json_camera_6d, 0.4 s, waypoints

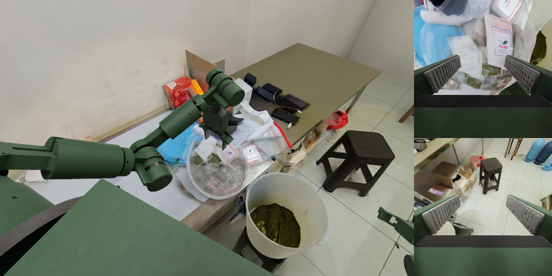R 691 285 724, 38 -2 92, 87 35 -35, 85. L 37 22 863, 4 58 81, 78 50 -39, 83. Base. Head 26 48. Camera 888, -3 -68 -73
{"right": {"position": [0.691, 0.285, 0.724], "rotation": [0.311, -0.938, -0.153, 0.870, 0.346, -0.352], "gripper": 0.085}, "left": {"position": [0.037, 0.022, 0.863], "rotation": [0.631, -0.645, 0.432, 0.775, 0.496, -0.392], "gripper": 0.083}, "base": [0.000, 0.000, 0.000], "head": [0.454, 0.836]}

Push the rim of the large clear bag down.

{"right": {"position": [0.691, 0.286, 0.725], "rotation": [0.311, -0.938, -0.153, 0.870, 0.346, -0.352], "gripper": 0.085}, "left": {"position": [0.082, 0.051, 0.866], "rotation": [0.683, -0.640, 0.351, 0.727, 0.638, -0.253], "gripper": 0.085}, "base": [0.000, 0.000, -0.003], "head": [0.453, 0.835]}
